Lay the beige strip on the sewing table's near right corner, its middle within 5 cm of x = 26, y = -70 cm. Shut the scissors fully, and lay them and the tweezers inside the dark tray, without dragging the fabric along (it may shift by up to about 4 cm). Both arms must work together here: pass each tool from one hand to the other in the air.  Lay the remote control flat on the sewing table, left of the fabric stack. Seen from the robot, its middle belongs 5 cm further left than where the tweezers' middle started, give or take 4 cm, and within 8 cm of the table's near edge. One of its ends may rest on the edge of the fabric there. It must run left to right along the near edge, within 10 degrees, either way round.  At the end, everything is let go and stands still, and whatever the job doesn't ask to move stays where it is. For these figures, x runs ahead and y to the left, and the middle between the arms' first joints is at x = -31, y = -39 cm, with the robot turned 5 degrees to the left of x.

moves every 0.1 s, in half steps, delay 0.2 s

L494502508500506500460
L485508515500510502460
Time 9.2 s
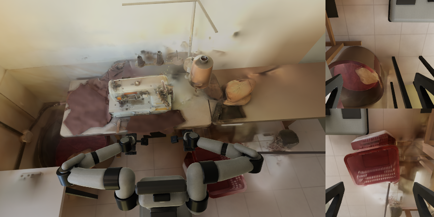C560 R535794350499600501494499600089e595709301 L446796345499600500506500400089e396708288

L466512532504520504460
L454516541504530504475
L445518545504534506491e504484496
L443520547504534506500e504488502
L451516549506536506500
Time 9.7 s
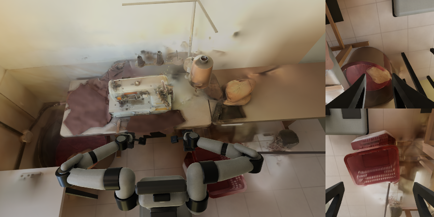C560 R535794350499600501494499600089e595709301 L441798351498600503488502401031e396707287

L459514548506536506500
L459516546506536504500
L460520542504536504500
L462520538504536504500
L468518540504538504500
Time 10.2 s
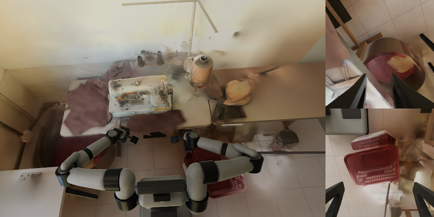C560 R535794350499600501494499600089e595709301 L428801363494599509457505410030e396706288

L468518538506538504500
L470518534506536504500
L474520529504536502500
L478522531504536502500
L480526527504536504500
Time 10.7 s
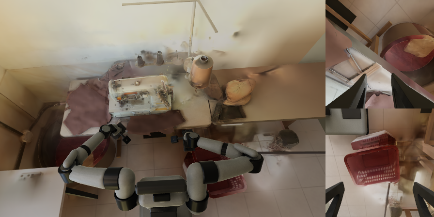C560 R535794350499600501494499600089e595709301 L419804372492599515430505429030e397709292

L487528521504538504500
L489528519504538502500
L489526519504536502500
L495518510500522500500
L500518506500522500500
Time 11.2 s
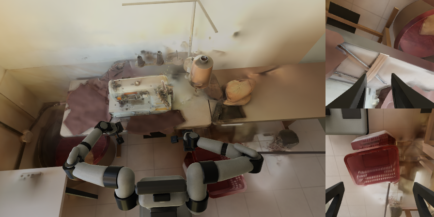C560 R535794350499600501494499600089e595709301 L413809379493597522410504456030e398714297

L497516510502526500500
L494516506502522502500
L498516504500520500500
L500514504500522500500
L498514504502522502500
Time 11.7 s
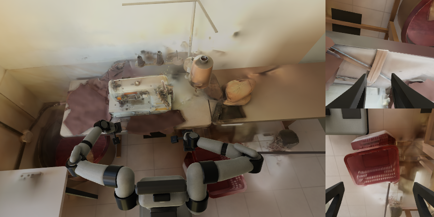C560 R535794350499600501494499600089e595709301 L412811382495597525403502475030e399717299

L500512500500514500500
L500512500500516500500
L498512504500524502500
L498512502500524502500
L500510498500512500500
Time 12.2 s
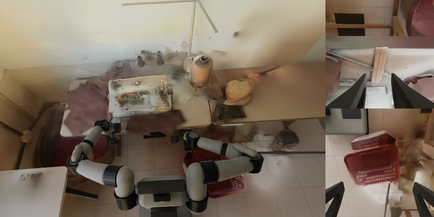C560 R535794350499600501494499600089e595709301 L411812383498596528400500493030e400719301

L502508496
L502508496
L502508496
L502506496
L502506496
L500504498
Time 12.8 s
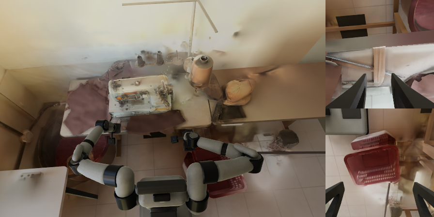C560 R535794350499600501494499600089e595709301 L410813384499596529400499501030e400720302

hold
hold
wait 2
L500504500
L500508502498502500500
L500510502
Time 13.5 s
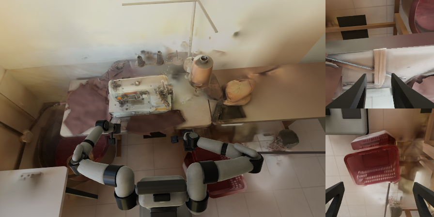C560 R535794350499600501494499600089e595709301 L410814384499596529400499501030e400720302

L502510502
L502510502500502498500
L500510504
L498510504
L500508504
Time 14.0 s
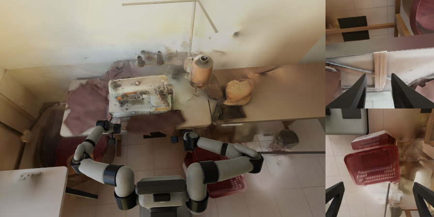C560 R535794350499600501494499600089e595709301 L410816384500596528400500502030e401722303

L500508504500502500500
L500508504
L500508504
L500510504500502500500
L500510504
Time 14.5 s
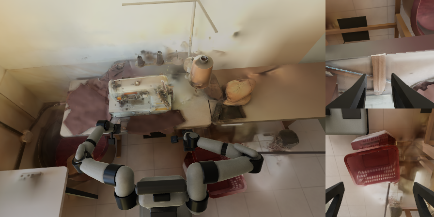C560 R535794350499600501494499600089e595709301 L410818385501596528400500503030e402724304

L500508504
L502508504
L500510504500502500500
L500512502
L502508502
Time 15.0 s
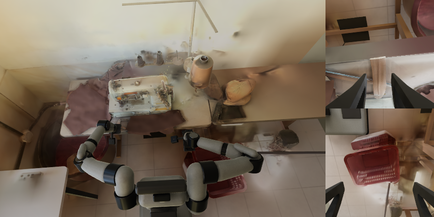C560 R535794350499600501494499600089e595709301 L410821386501596528400499504030e403725305

L502506502
L500506502
L500508502
L500510502
L500510504
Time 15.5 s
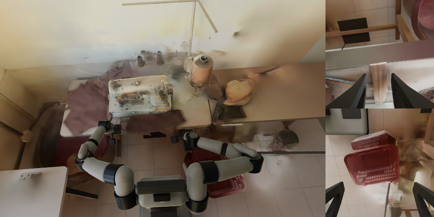C560 R535794350499600501494499600089e595709301 L410823386501596527400499505030e404727306

L502508504
L500508504
L500512504
L500500500500500500500
L500500500
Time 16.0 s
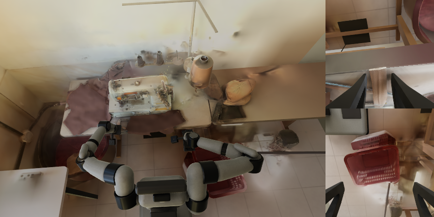C560 R535794350499600501494499600089e595709301 L410824386502596527400500505030e404728307

L498506502
hold
hold
hold
R500500500500500500460 L500500502500500500469
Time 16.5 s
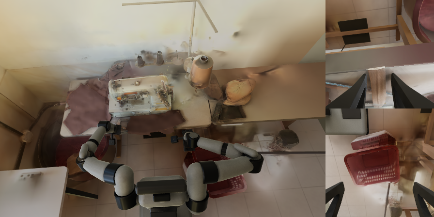C560 R535794350499600501494499600089e595709301 L409824386502596527400500505030e404728307

R500500500500500500460 L500500500500500500469
R500500500500500500468 L502502500500500500483
R500500500500500500489 L500502498500500500483
L500500500500500500483
hold
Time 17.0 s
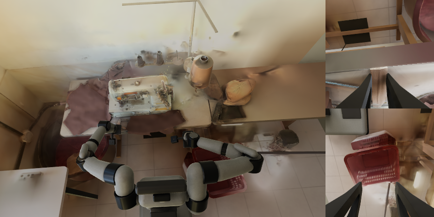C560 R535794350499600501494499600042e595709301 L409824386502596527400501505017e404728307

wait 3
L500498500
L500494502
L502476498498498498490
L504458496496496496490
Re492478504 L505436486490488493490
Re490476503 L503428476487484489490
R500494508 L501446480488488491490
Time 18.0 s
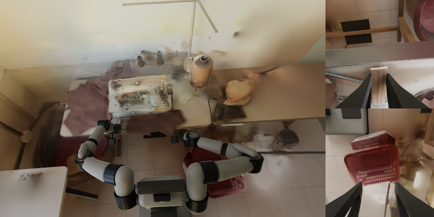C560 R535795349499600500494500600042e595708301 L411820385504597524400503502017e403725306

R497494510 L499450476486486491490
R500504496 L508444466483482487490
R500504496 L506448470487486487490
R492502504500500506500e492480502 L507446474485484487490
R488504507499502512500e494482502 L526446465479480483490
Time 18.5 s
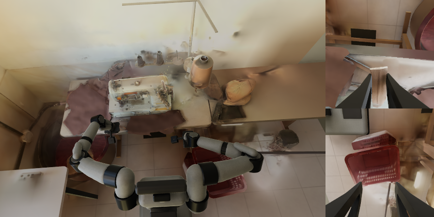C560 R535794349499600500494500600042e594706301 L413807378512598513402514488017e402717304

R479504515501502520500 L549458477477478481490
R473506519503504526500 L561470489479478483490
R485512509499504520500 L546486495487486489490
R488518501495504520500 L556490499487488489490
R475516509497504526500 L560490501485482487490
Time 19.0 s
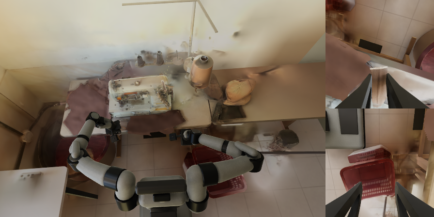C560 R529794353483599502494497600042e594705301 L423798371527596498409525468017e403711304

R481512511501506522500 L556492503487484487490
R484516505499506524500e502502496 L560492503487486487490
R477514509496504530500e502506498 L562492500483480487490
R485512509497504522500 L554494499487484489490
R479506515501504524500 L558492501485486487490
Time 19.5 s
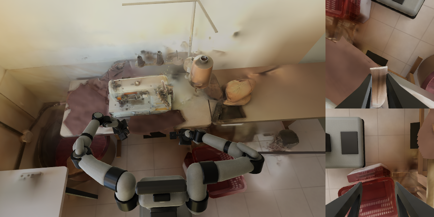C560 R523797355463593501496497600042e596708300 L437797370539592490417529452017e406711307

R475514511498504530500 L568490498481482483490
R488514507497506522500 L556494499487486487490
R486514507497506524500 L552496495485486487490
R473510513498504532500 L566494496479480483490
R487514509499504522500 L550496495485488487490
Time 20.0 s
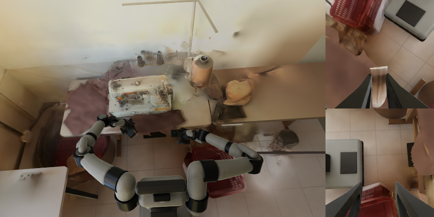C560 R517799358443582502498496600042e596712300 L451795370551584485429531437017e407712309

R484514505497504524500 L551498491485488487490
R473508513498506532500 L558496493479480485490
R473514515498506538500 L569496492475476481490
R471518508498506538500 L569496490475478479490
R471516508496504538500 L565496490475478479490
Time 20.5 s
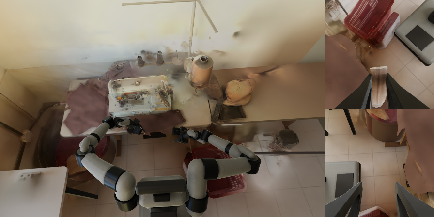C560 R512800362425565504502496600042e596720301 L465793370565574482446529421017e408714309

R471512508496504540500 L562496494475476479490
R473512509498504540500 L558496495475476479490
R472514504496504538500 L556496495475476477490
R470512502496502534500 L552496495475476477490
R468508504496502532500 L548496495475476479490
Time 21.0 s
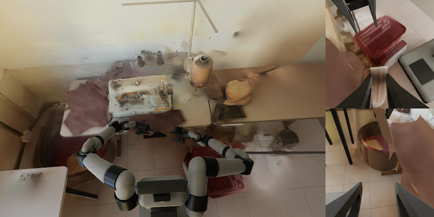C560 R506802366407537508507496600042e594734303 L480792368581556483468519407017e408718310

R464504502497500522500 L544498494477476481490
R464504498497500512500 L540498496479480483490
R474498499498500506500 L526500495485488489490
R482500503 L522498499492492494490
R484502501 L522496499496494494490
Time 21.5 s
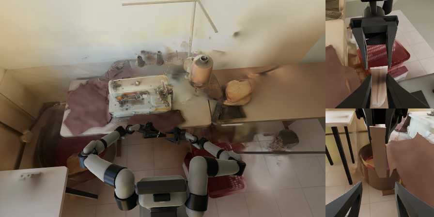C560 R498803367402519508508499600042e590746304 L490792368591540490487504401017e408723309

R484502503 L522498497496496496490
R486504501 L520502497494496496490
R490504499 L514498499
R492504500 L512498499
R492504500 L512498501
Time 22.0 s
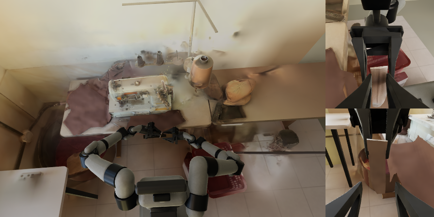C560 R495802367402517508508499600042e589747305 L494792367593536492491501400017e408724310

R488504499 L516498501
R488504499 L516498499
R492504500 L512498499
R496504500 L506500498
R498504500 L504500498
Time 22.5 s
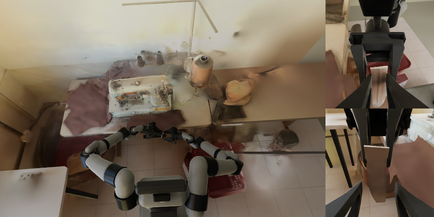C560 R493802367402518508508500600042e588748305 L496792367593536492492501400017e409725310

L504500498
L504500498
L504500498
hold
hold
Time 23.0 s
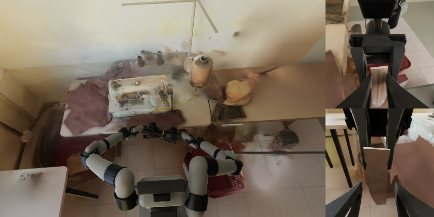C560 R493803367402518508509500600042e588748305 L496792367593536493492501400017e409725310

hold
R500500500500500500460
R500500500500500500460
R500500500500500500473
R500500500500500500481
R500500500500500500482
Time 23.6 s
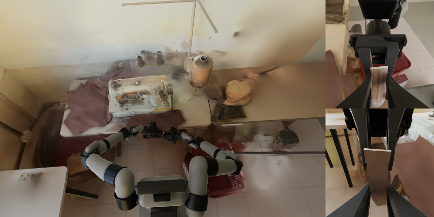C560 R492803367402518508508500600020e588748305 L496792367593536493492501400017e409725310

R502500500500500500482
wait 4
L502500500500500500514
L502500500500502500512
L500500500500502500511
L498500500
L496502502
L496502502
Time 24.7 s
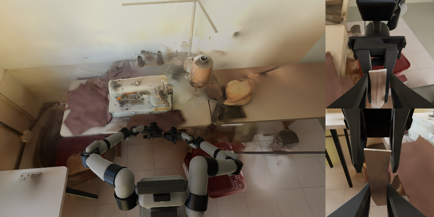C560 R492803367402518508508500600019e588748305 L497792367593535492491500400027e409725310

R504500500502498498490 L494500502502500502500
R506500500 L490500499
R530502502507494490490 L468500504503500510500
R550504503511488483490 L448502507503502516500
R569504516515486477490 L433504512505504520500
R574504530515486475490 L429508516507506522500
R561502527513488479490 L437512516505504518500
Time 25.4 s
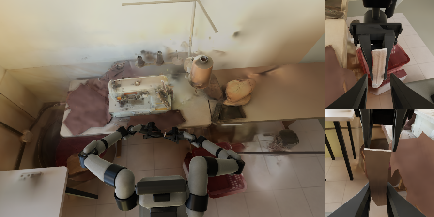C560 R498803367403525504503495600019e589745305 L491792367591541491490501400028e408722309

R556500529513488479490 L437510520507502518500
R560502531513486477490 L435514520507504520500
R558500535513488479490 L437512518505502518500
R556498535513486479490 L437510522505502518500
R558504533513484479490 L435512518507504520500
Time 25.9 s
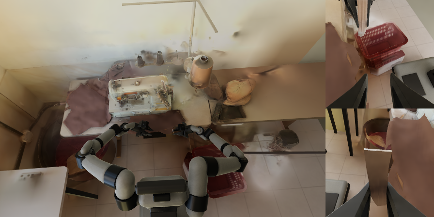C560 R513805375410544498490485598019e591739307 L477795370583555490486503401028e406719308

R554502533511488481490 L441510521507504518500
R550498533513488481490 L441510519507504518500
R554500533513484479490 L437512518507504520500
R552500535511486481490 L445508517505504516500
R548500535513486479490 L445506519507504516500
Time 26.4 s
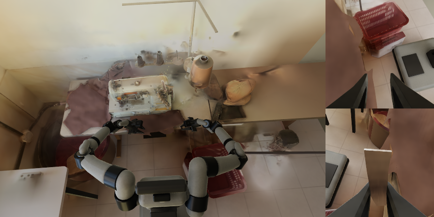C560 R529806383421561494475478594020e590736311 L462799374573567490483504402028e406717307

R550502533515484477490 L441508521507506520500
R546500529511488481490 L451506517505504516500
R548500531511486481490 L453504517507506516500
R552504533513482477490 L449508517507508520500
R539502526511488483490 L457506516505504516500
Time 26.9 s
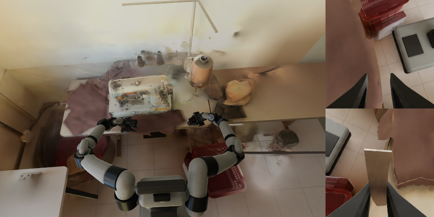C560 R543806391435575493460474588020e586736315 L448802378562578491480505402028e406716308

R536498528513486481490 L457504518507504516500
R552504533516482473490 L449508517507508522500
R537500526509488482490 L461502516505504516500
R529498524509488482490 L465500516507504516500
R539506526513482475490 L457506518507506520500
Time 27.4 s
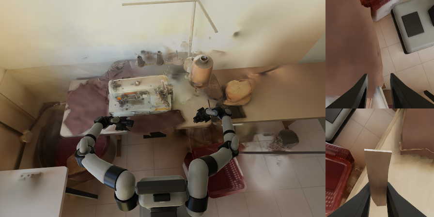C560 R556807399452588496445474579020e580736322 L436805381549587492475505403028e407715309

R548512531518480469490 L447514521509506527500
R538516530518480471490 L451516523509506527500
R523530525518480473490 L466520526511506525500
R517540521516480473490 L470526526511506525500
R515548515516478471490 L475526521509506525500
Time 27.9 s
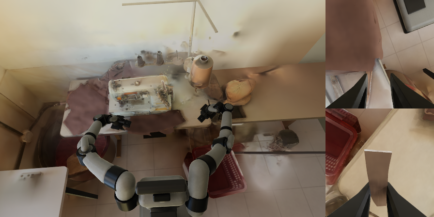C560 R569809406476597503428480567020e574737327 L426808384531595494469504405028e409715311

R511542515516480473490 L475526519509504527500
R506524508511488485490 L485514515507502516500
R514526505509490484490 L489508515507504514500
R522524507513488479490 L485510517507504518500
R514522507511490483490 L487510515505504516500
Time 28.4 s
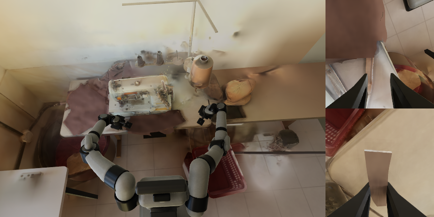C560 R572817411496599513415490552019e572744326 L420814388513599498465503406028e412716314

R510524501507492488490 L493508514505504514500
R514520501505494488490 L489506513507504514500
R508518500505494488490 L489506509507504514500
R504514502504496492490 L495502512505504510500
R504514500 L501500512505504510500
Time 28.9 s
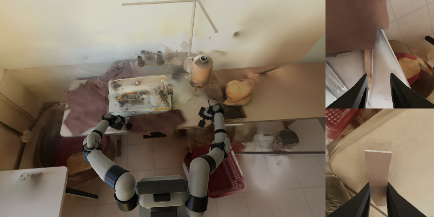C560 R576821412508597521411498545019e573747324 L417817389499600501462500407028e413716315

R504516498 L497502512505504512500
R500516498502498498490 L495502510507504514500
R500516498 L497502512507506514500
R498512498 L501498510506504508500
R500506498 L503496510
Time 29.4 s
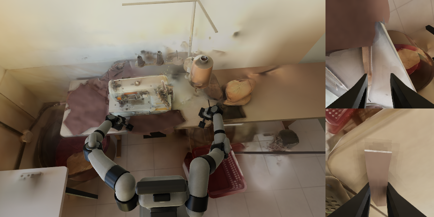C560 R577823413512597523410501543019e573748323 L415819390489599503461499408028e414716316

L502496508
R500504500 L502496508
R498506498 L502496506
L502496508
R500504498 L502496506
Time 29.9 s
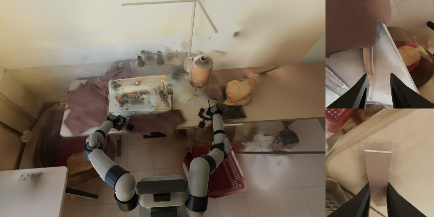C560 R577823413512596524409501543019e573748323 L415819390487599504460499408028e415716316

R500504498
hold
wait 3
R500500500500500500518 L500504502
R500500500500500500518 L500508506500502498500
R498500498500500500516 L501516510
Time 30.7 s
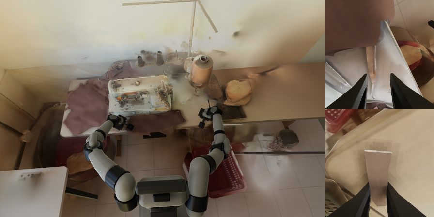C560 R577824413512596524410500543020e573749323 L415819391486599506459499409028e415716316

R498498498 L499522512498504498500
R498492496 L504524506
R496482494 L506522502
R498474492 L502518500
R502472492 L500514498
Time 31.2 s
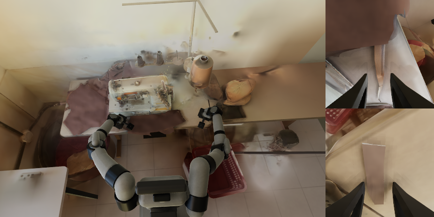C560 R575823413510597524410499543036e574749322 L415821394487599506458500409028e417719318

R504482492 L500510496
R504486492 L502508496
R502486492 L500506498
R502486494 L498506496
R502488496 L500506496
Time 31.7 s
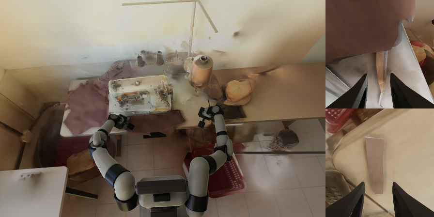C560 R575818412511597524410499543036e577749320 L415823395487599506457500410028e418721319

R502490496 L500508496
R500490496 L498508496
R502488496 L500508496
R502490496 L500506496
R502494498 L500504498
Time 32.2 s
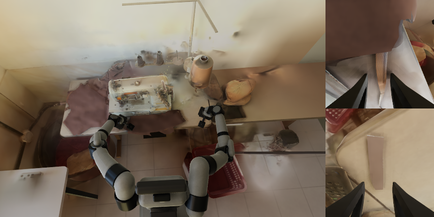C560 R575815411511597524409499543036e579748319 L415824395487599506457500410028e418721319

L500504498
L500504496
L500504496
L500502496
L500502496
